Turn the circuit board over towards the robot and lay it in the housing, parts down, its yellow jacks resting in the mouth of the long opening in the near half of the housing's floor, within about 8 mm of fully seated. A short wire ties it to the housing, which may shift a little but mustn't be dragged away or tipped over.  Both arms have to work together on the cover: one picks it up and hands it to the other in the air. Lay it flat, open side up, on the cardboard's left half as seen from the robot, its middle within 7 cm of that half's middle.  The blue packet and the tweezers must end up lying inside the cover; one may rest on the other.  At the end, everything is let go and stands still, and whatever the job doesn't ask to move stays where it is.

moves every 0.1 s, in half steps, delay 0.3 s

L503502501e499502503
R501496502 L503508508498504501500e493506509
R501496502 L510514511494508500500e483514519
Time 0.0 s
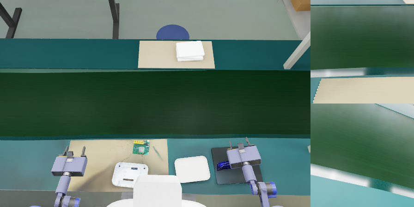C562 R608804351503539592595470509082e623786199 L389795340501535594600501499082e390777184

L519518517492510501500e478518527
L527522522490514501500e473522537
L536524525490518501500e467526545
L545526525488524502500e463526551
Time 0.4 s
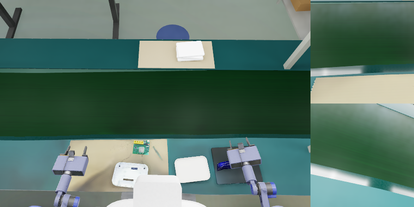C562 R608804351503539592595470509082e623786199 L391797341505538593600500495082e388779186

L552528522486528503500e459526559
L562526519484534503500e455526566
L567524511485540505500e453522571
L571518503487544506500e451518572
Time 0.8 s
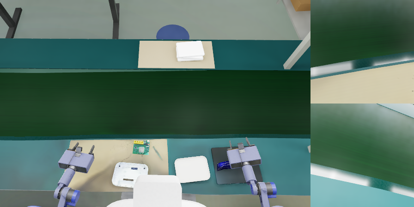C562 R608804351503539592595470509082e623786199 L401803345519546587598500479082e381784196

L572514494488548508500e450514576
L571508484488552508500e449510579
L563502474490554508500e451504578
L555494464494556506500e450498576
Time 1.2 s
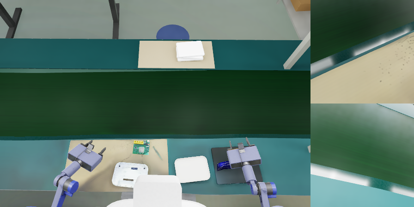C562 R608804351503539592595470509082e623786199 L417808346542557571586500449082e371788211

L546488456496556508500e451494572
L538484451496556506500e457490570
L527482448498554505500e460488567
L514478449499550504500e461484558
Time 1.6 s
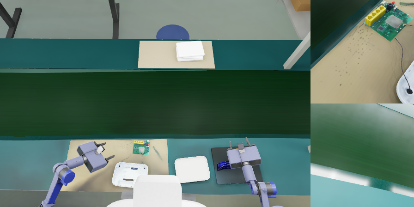C562 R608804351503539592595470509082e623786199 L432809338564564544557499418082e361789227

L504476452501546502500e463482553
L499474456501542502500e468482547
L495476461501536502500e475484538
L492480471502528499500e480486528
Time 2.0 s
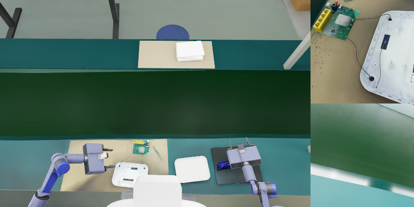C562 R608804351503539592595470509082e623786199 L438805325573567514519499402082e352787240

L493486479502520499500e485490518
L494492489502510499500e491494511
L496496499e495496504
L497498503
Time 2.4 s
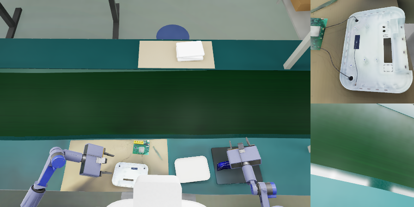C562 R608804351503539592595470509082e623786199 L437801317574567495494500400082e348784248

L497498503
L497500503
L497500503
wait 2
R493506505499498503500e496504508
R470524519494496506500e490514527
R438544536488490513500e483526555
R398554552483482519500e475534581
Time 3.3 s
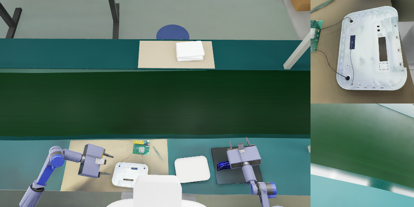C562 R608804351503539592595470509082e622787200 L437800316574567493491500400082e347783249

R356554561480472522500e468538602
R312546563478460522500e463534625
R276526556477450521500e462526640
R250504536482438517500e461514651
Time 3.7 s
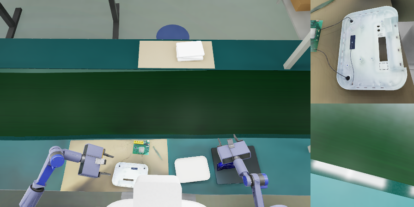C562 R591814360489548587596482522082e619792213 L437800316574567493491500400082e346783249

R247482514487430511500e460500654
R258468486489428506500e460486654
R284460463494428500500e464472648
R321462448498430494500e469462636
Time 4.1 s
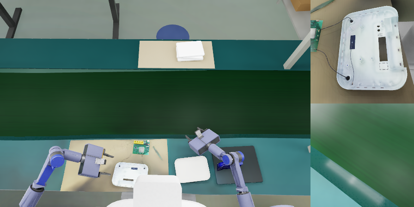C562 R541820369449557565579500561082e611796242 L437800316574567493491500400082e346783249

R362468444501436491500e473458617
R404476449503448490500e478458595
R438484460503462490500e486466568
R466490476502478493500e490478539
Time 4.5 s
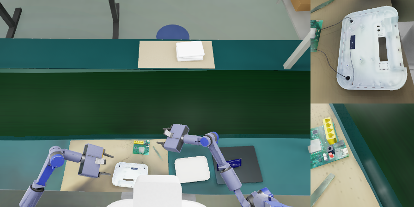C562 R498813360425560527536503593082e603791271 L437800316574567493491500400082e346783249

R489496491501494497500e496492514
hold
hold
hold
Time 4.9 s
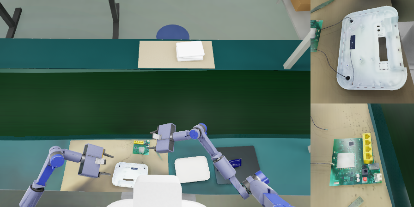C562 R486810353424564510513500599082e600785285 L437800316574567493491500400082e346783249

hold
R491510505498498501500e493498505
R465534516499498503500e474494511
R443558524499498504500e455490518
R434570523501496502500e446486521
R443568518e450484520
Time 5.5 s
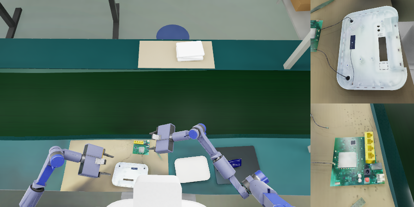C562 R484813353424564509512501599082e599784286 L437800316574567493491500400082e346783249

R461546509e467488514
R486518503e487494506
hold
hold
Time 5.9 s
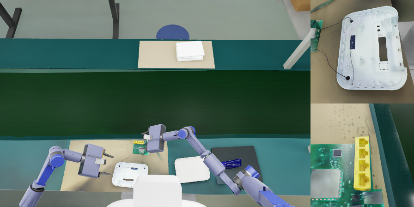C562 R472827357423564508510500599082e590782289 L437800316574567493491500400082e346783249

hold
hold
R494504502500500500469
R491510503500500500469
R491510503502500499482
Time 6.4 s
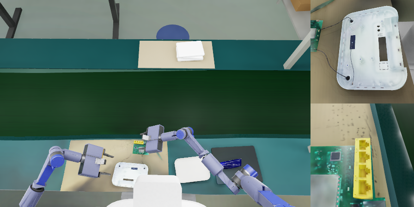C562 R471828357423563507510501599082e588781290 L437800316574567493491500400082e346783249

R491508503502500499495
R492504501
R494504500500500500491
R494506502500500500491
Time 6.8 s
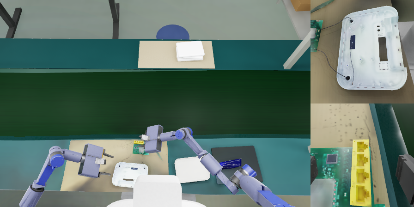C562 R469830358423563508510500599054e586781290 L437800316574567493491500400082e346783249

R494506502
R494506502
R494506500
R494506500
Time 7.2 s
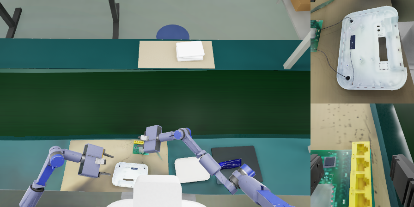C562 R468831358423563508510500599046e585781290 L437800316574567493491500400082e346783249

R494504502
R496502501500500500489
R496504499500500500489
R494506500500500500495
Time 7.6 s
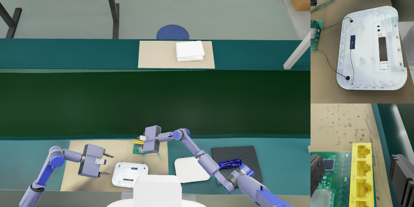C562 R466832358423564508510500600045e583780290 L437800316574567493491500400082e346783249

R494504502
R494504502
R494504500
R494504500
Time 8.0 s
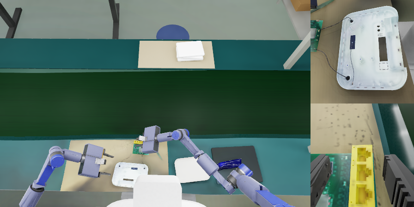C562 R465833358423564508510500600036e582780290 L437800316574567493491500400082e346783249

R496504501
R498502501500500500465
R500500500500500500465
R500498500500500500479
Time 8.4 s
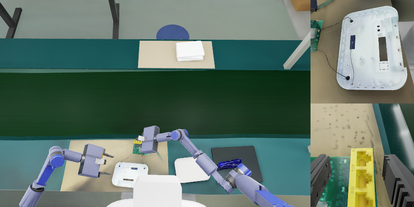C562 R464834358423564508510500600036e581780290 L437800316574567493491500400082e346783249

R500500500500500500485
R500500500500500500485
R500500500500500500485
hold
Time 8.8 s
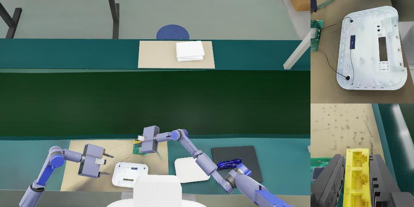C562 R464834358423564508510500600016e581780290 L437800316574567493491500400082e346783249

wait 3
R499488498504500501490
R499476496509498501490
R501474496509498501490
R501474496509498501490
R498474494509498501490
R499482496507500502490
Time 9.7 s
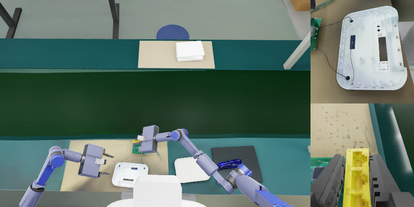C562 R463830358423562510509495599016e582780290 L437800316574567493491500400082e346783249

R499482492513498502490
R500478487522496503490
R498480488525494504490
R499482485525494504490
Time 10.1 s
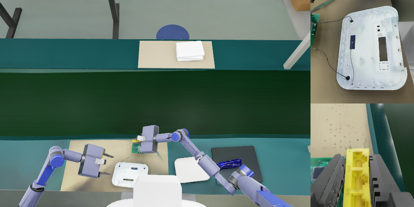C562 R463825357422561514508488599016e585782288 L437800316574567493491500400082e346783249

R499480484525496504490
R499482485524496502490
R499482484524496502490
R500480481525496504490
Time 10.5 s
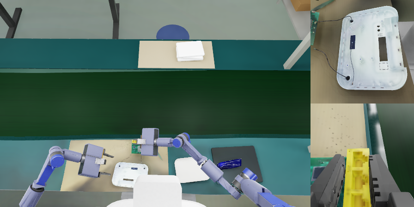C562 R463820355419555521505471595016e590784284 L437800316574567493491500400082e346783249

R500482483525496504490
R500484483524496502490
R499482479525494504490
R500484481523494505490
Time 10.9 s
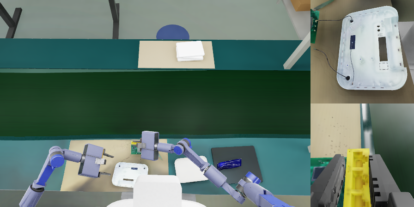C562 R462816351417548529503453588016e594787280 L437800316574567493491500400082e346783249

R502486480524496502490
R501484478527496503490
R499486479523496505490
R501486478522496503490
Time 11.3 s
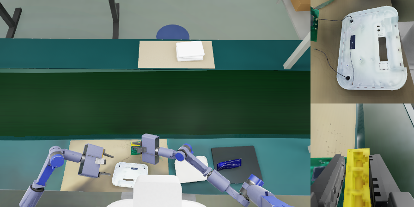C562 R462812347415540534501437578016e599788277 L437800316574567493491500400082e346783249

R501484478527494503490
R502488480525496504490
R501490478522496503490
R502490476527494503490
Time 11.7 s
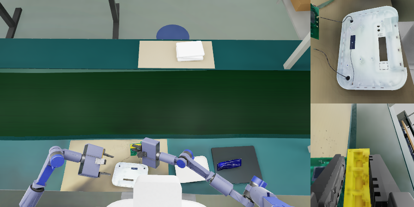C562 R462808342412530538501423564016e604789275 L437800316574567493491500400082e346783249

R501490478525496504490
R501490478524496502490e522480528 L500504500
R502490476527494503490 L497508499
R503492478524494502490 L497506499
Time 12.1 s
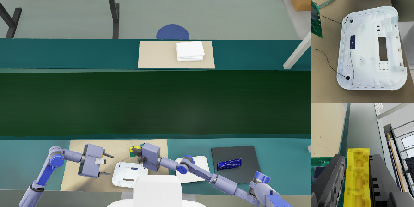C562 R463806338410520540501412548016e610786279 L437800316574567493491500400082e346783249

R503492478524496502490 L497508497
R502492476527496503490 L497508497
R501496478525496504490e505482528 L497508499
R502496482522496503490e503482527 L499508498
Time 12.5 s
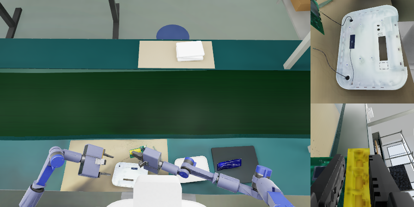C562 R463804333409511539502405532016e614782285 L437801315574567493491500400082e346783248

R502496482518496502490 L499506496
R500496483518496502490 L499506498
R501496485518496502490 L497506499
R502498493509498501490
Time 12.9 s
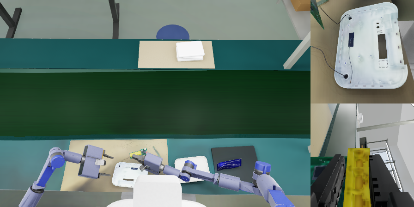C562 R464803329407502538504401514016e615779288 L436803315574567493491500400082e346783247

R502500493509498501490 L500502500
R501498489513498502490 L500504500
R501498489513498502490 L499504498
R501500489511498502490 L497504499
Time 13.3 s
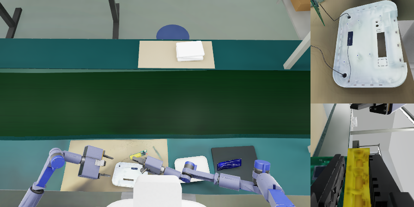C562 R464803326407497535505400504016e615778290 L436804315574567493491500400082e346783246

R501500491511498502490 L497504499
R501498491509498501490
R502500493506498500490 L500502500
R501500496507498502490 L500504500
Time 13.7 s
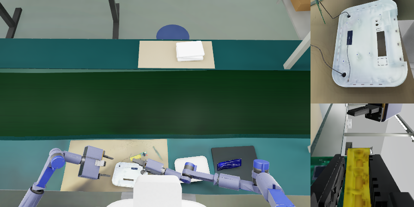C562 R464802324406492533507400495016e614778290 L436804314574567493491500400082e346783245

R500500494509498501490
R501500491509498501490 L499502498
R502500493509500501490 L499504498
R500498494509500501490 L499504498
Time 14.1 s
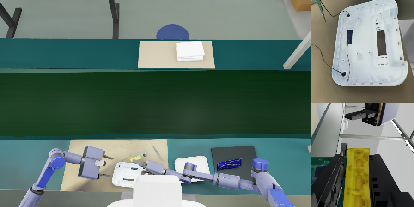C562 R465802322406489531507401489016e614778291 L436805314574567493491500400082e346783245

R500498494507498502490
R502500493509498501490 L498504501
R502500493509498501490 L498504501
R499500492509498501490 L499502498
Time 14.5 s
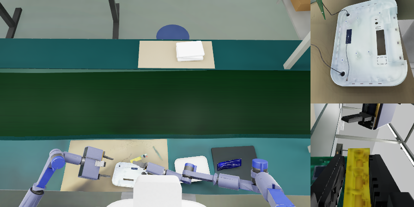C562 R465802321406486530509402482016e614778291 L435805314574567493491500400082e346783244

R501500496
hold
hold
hold
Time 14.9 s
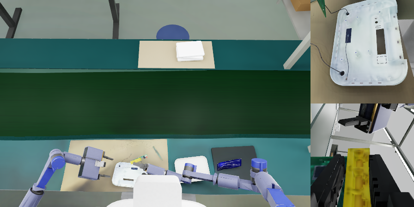C562 R465802319405484528510403477016e613778291 L435806314574567493491500400082e346783244

hold
L499504504496498499500e504502505
L500512513482490498500e513508512
L500518523466480495500e526514519
L503522533454474490500e537520527
L511524537442470486500e548524534
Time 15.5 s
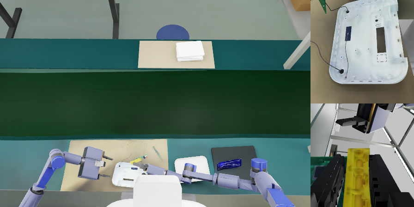C562 R465802319405484528510403476016e613778291 L435807315574567493493496400082e347784245

L518524538431468484500e556526540
L528516537423470480500e562524544
L535508534420472477500e567522547
L541498528419478475500e569518546
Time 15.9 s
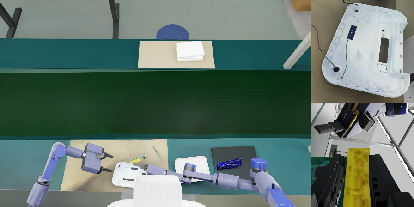C562 R465802319405484528510403476016e613778291 L436812321581556485512458410082e355788250

L546490524421486474500e567514547
L547482520426492475500e564510545
L546478516435496476500e558506539
L540480512446500479500e549502532
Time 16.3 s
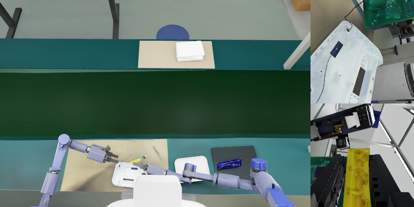C562 R465802319405484528510403476016e613778291 L443814328593528475515412456082e369792260

L530482507461502484500e536500524
L518488504478502491500e520500514
L507496502492502496500e508500506
hold
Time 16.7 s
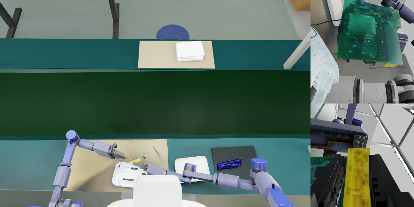C562 R465802319405484528510403476016e613778291 L452810331596500471500400501082e380793267

hold
hold
hold
L511498496
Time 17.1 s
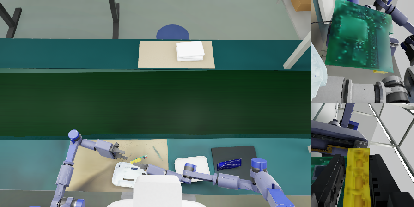C562 R465802319405484528510403476016e613778291 L453809331595495470497400508082e383793269

L522498490500498500500
L526500489502496499500
L526500489
L526498489501498502500
L526500491
L522500490502498499500
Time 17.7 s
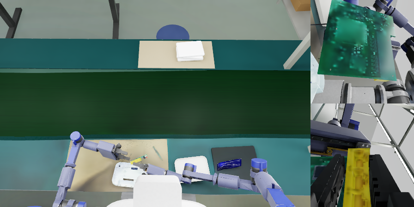C562 R465802319405484528510403476016e613778291 L458808329596495471497400507082e384794266

L520498491
L515500495
L514500497503498501500
L516500497
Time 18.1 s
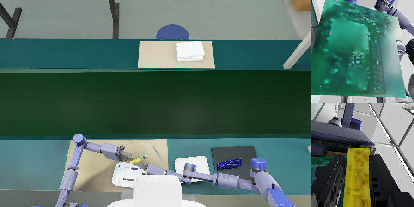C562 R465802319405484528510403476016e613778291 L463808327596496473497400506082e387795263

L515500495503500501500
L514500497505500502500
L512498498
L509498497503500501500
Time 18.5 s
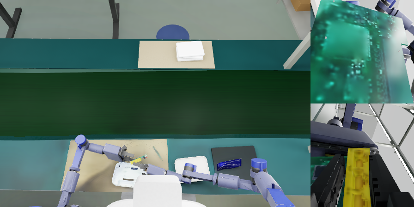C562 R465802319405484528510403476016e613778291 L466808327596497474498400505082e388796261

L509500497
L510500499503500501500
L510500499
L508500497503500501500
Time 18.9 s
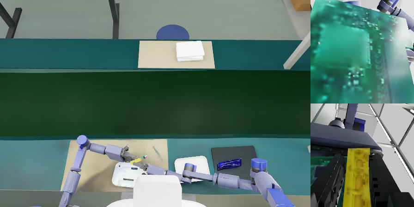C562 R465802319405484528510403476016e613778291 L468808326596499474499400502082e389796260

L508500499
L504500501
L499500503510500505500
L498500505520500508500
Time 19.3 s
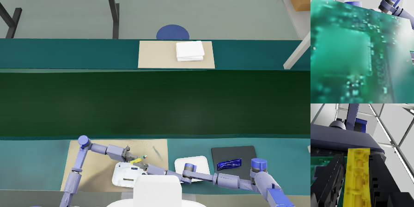C562 R465802319405484528510403476016e613778291 L470808326596500474500400501082e390796260

L498500507520500510500
L498500505513500506500
L498500505513500506500
L498500505518500509500
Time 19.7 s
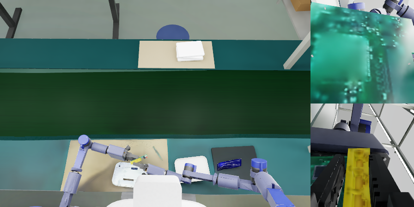C562 R465802319405484528510403476016e613778291 L471808326596506474504400491082e389796260

L496500508520500510500
L498500505515500506500
L498500501505500502460
L500500500501500502460
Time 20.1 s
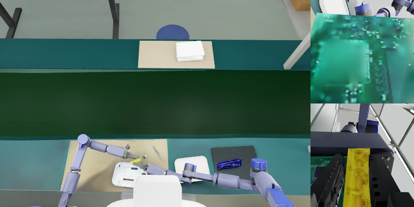C562 R465802319405484528510403476016e613778291 L470808328596515475510403479082e388796260

L500500500500500500460
L500500500500500500460
L500500500500500500460
hold
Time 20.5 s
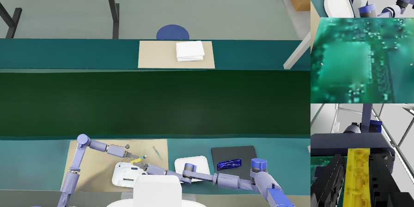C562 R465802319405483528510403476016e613778291 L470808328595518476511404474075e387796260

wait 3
R500500500500500500528
R500500500500500500528
R498500501500500500519
hold
hold
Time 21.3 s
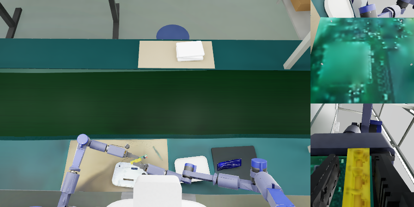C562 R465802319405483528510403476032e613778291 L470808328595518476512404474075e387796260

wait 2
R511502496
R523504492
R519504493
R520504495
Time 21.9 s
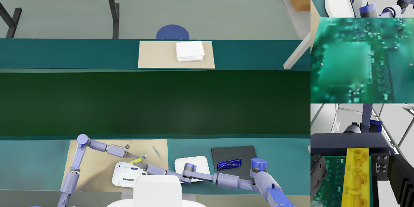C562 R465802319405483528510403476043e614778291 L470808328595518476512404474075e387796260

R523504494
R521504495
R521502493
R525502491
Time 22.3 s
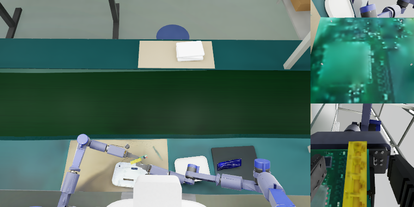C562 R470803318405483527510403476043e617777290 L470808328595518476512404474075e387796260

R527502493
R527502493
R519502493
R520500495497500499500 L499502496506504500490
